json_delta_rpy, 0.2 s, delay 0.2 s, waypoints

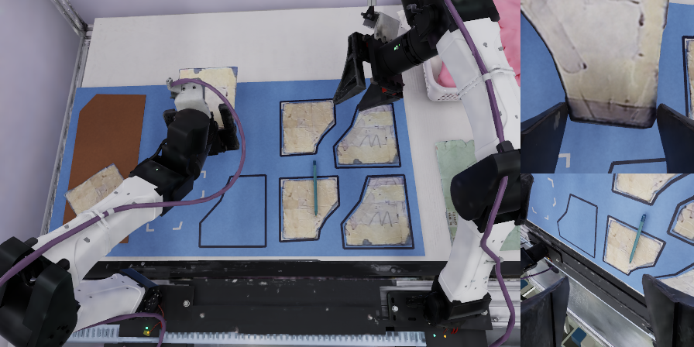R 381 -117 211, 4 64 -77, 13 -77 -63, 66. L 365 166 119, 84 -6 -53, 3 -99 16, 80. Camera 4 6 849, 33 7 -94, 3 -100 -7

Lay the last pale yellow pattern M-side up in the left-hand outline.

{"right": {"position": {"x": 25.9, "y": 7.7, "z": 30.8}, "rotation": {"roll": 14.2, "pitch": -6.1, "yaw": 2.4}, "grip": 0.75}, "left": {"position": {"x": -11.7, "y": -60.1, "z": 18.6}, "rotation": {"roll": -2.3, "pitch": -7.1, "yaw": -17.2}, "grip": 0.83}}
